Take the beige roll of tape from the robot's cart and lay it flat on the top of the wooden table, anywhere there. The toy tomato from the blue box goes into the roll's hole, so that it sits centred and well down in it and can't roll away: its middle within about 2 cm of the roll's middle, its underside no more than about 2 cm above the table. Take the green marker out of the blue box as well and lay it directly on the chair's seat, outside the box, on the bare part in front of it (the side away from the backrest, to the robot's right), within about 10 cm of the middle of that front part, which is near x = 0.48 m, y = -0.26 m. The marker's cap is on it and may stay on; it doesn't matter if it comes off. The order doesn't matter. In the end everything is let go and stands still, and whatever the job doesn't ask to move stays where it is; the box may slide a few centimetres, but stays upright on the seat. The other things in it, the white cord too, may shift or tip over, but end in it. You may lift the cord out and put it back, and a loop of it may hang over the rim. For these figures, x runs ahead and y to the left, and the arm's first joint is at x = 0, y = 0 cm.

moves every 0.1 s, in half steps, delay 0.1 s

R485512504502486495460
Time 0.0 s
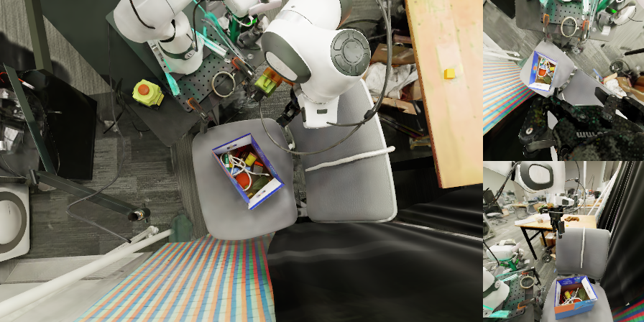C586 R539695299491600503564503577088e453597369

R467524510507472490460
R453534512510460483460
R446536518512456479460
R445534521511454474469
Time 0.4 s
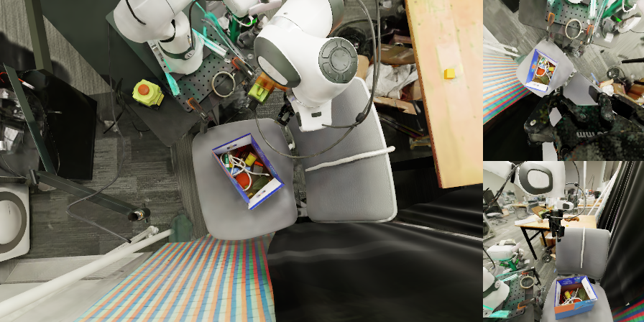C586 R535699300493600506553499585060e451597369

R447532527511452474479
R448532527510450474489
R448532527510450474500
R451532526510452472500
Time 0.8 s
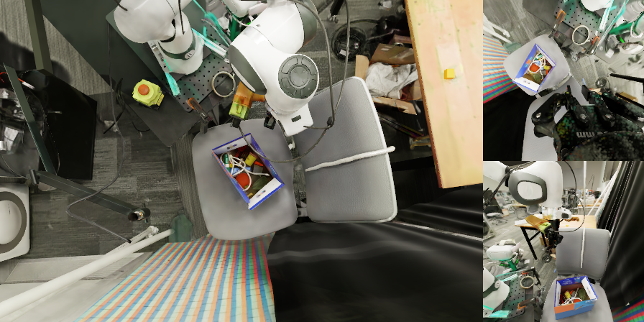C586 R526705302499599512531488594033e445598372

R451532526512452473500
R454532525510452472500
R455532524510452472500
R456534524510452472500
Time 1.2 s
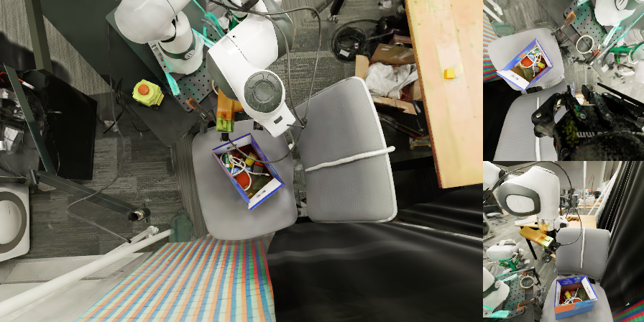C586 R517710304505598520505480598033e440598373

R457534523510452472500
R459534523510452472500
R460532522510452474500
R460532522510452474500
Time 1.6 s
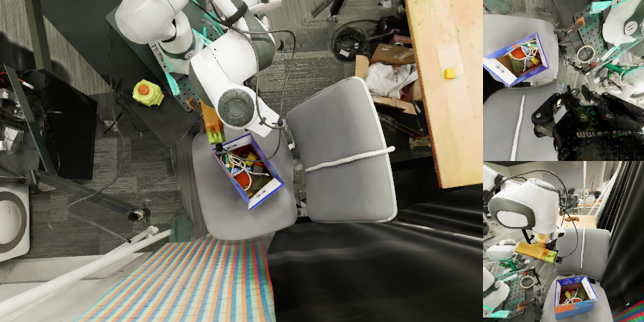C586 R509716307509595528479474594033e437599372

R459532523511452474500
R457534523511452474500
R455538524513452475500
R454548530514452478500
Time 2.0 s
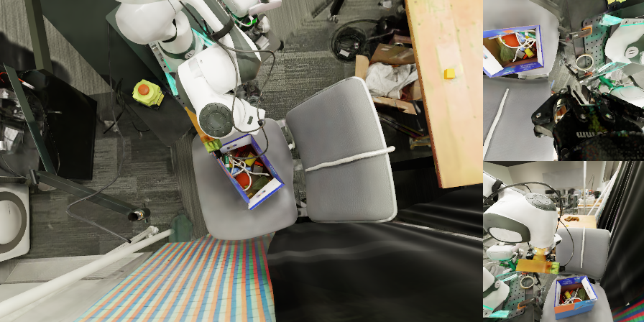C586 R502722310512593536454473585033e435599370

R452560534514450478500
R465572539512458483500
R477582542508468488500
R490584537504478491500
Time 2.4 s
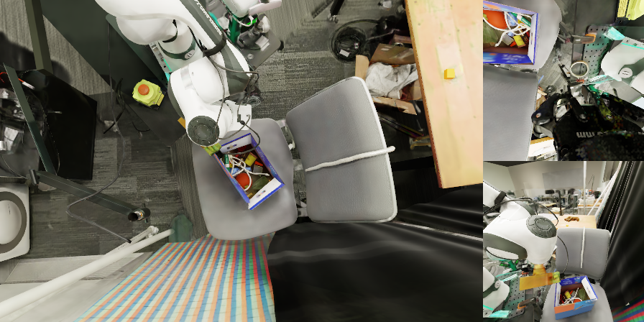C586 R495730315511589545434473570033e436599366

R499566528501486492500
R505558522501492494500
R510550517499496493500
R512546516499498493500
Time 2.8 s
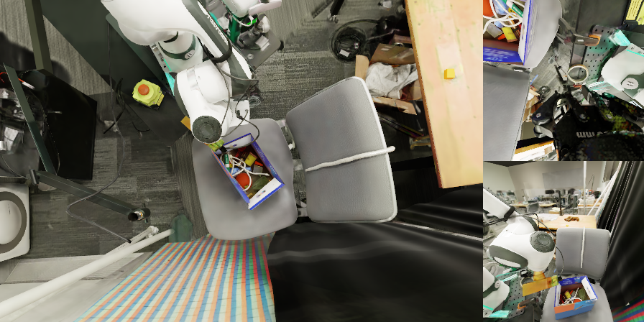C586 R493740321509588547429472564033e441598361

R511540514
R510534511
R509530509
R508526506
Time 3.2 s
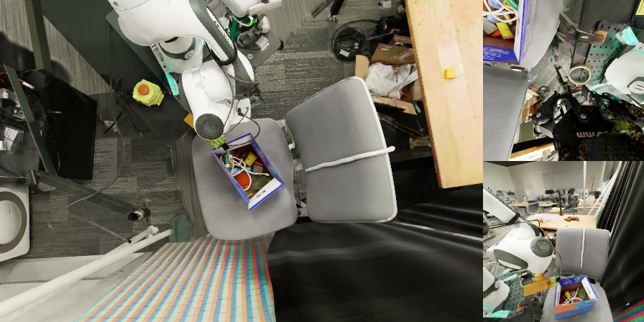C586 R494745323509587548428473564033e445598358

R506524505
R507522503
R507522503
R508518501
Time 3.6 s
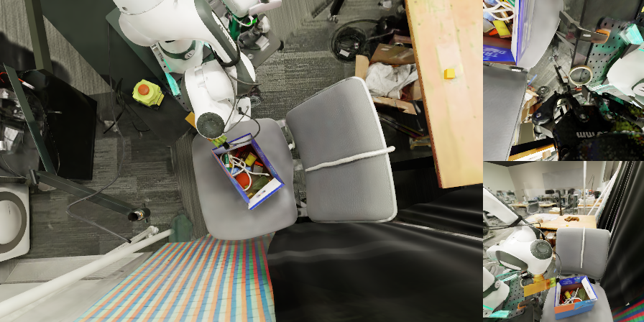C586 R494748325509587548428473564033e448598356

R506514501
R505508498
R506506496
R506504496
